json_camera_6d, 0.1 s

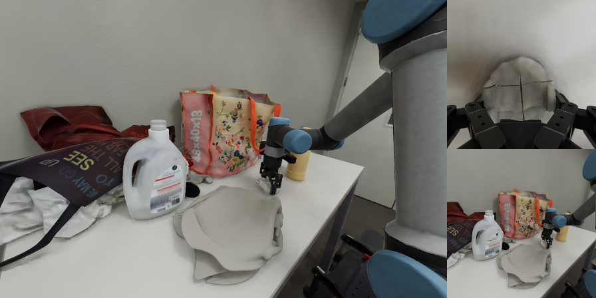R 194 168 768, -7 95 31, 26 32 -91, 74. Camera 400, 7 -95 -31
{"arm": {"position": [0.194, 0.168, 0.768], "rotation": [0.963, -0.015, 0.268, 0.258, 0.323, -0.911], "gripper": 0.074}}

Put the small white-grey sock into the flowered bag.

{"arm": {"position": [0.194, 0.161, 0.767], "rotation": [0.964, -0.015, 0.267, 0.258, 0.323, -0.911], "gripper": 0.034}}
